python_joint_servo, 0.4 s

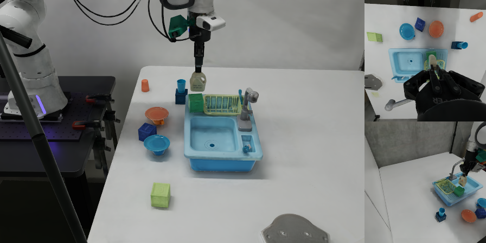R joints 2 15 2 -121 1 134 5, 569 49 285, -1 3 -100, 1 100 3, 15. Camera 536 -1041 846, -2 81 -59, 100 2 0
arm.servo_j([0.039, 0.259, 0.039, -2.115, 0.016, 2.344, 0.094])
arm.gripper.move(0.015)

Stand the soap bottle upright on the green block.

arm.servo_j([0.065, 0.256, 0.036, -2.132, -0.021, 2.372, 0.152])
arm.gripper.move(0.000)
